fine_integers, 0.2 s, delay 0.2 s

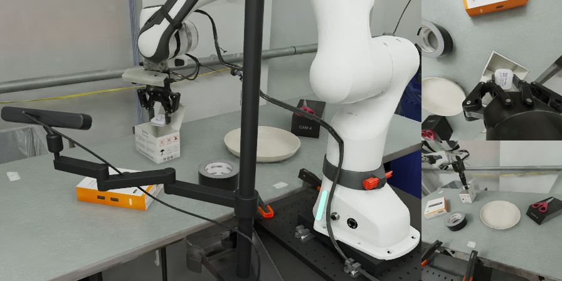R 633 123 123, 3 -2 -100, 85 53 1, 51. Camera -486 691 601, 76 -51 -41, -56 -83 0
63297,12320,12269,15023,27191,-41,5104

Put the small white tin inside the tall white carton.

64215,13133,12251,15755,27184,-144,1083
